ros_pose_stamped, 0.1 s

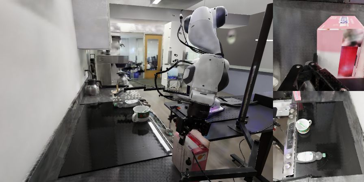R 429 438 137, 25 12 -96, -96 -6 -26, 70. Camera 728 808 479, -22 -93 -29, -97 23 0
pose: {position: {x: 0.4290, y: 0.4380, z: 0.1367}, orientation: {x: -0.727, y: 0.671, z: -0.050, w: 0.132}}
gripper: {position: 0.0698}

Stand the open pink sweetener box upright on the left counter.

pose: {position: {x: 0.4373, y: 0.4485, z: 0.1279}, orientation: {x: -0.724, y: 0.673, z: -0.055, w: 0.140}}
gripper: {position: 0.0528}
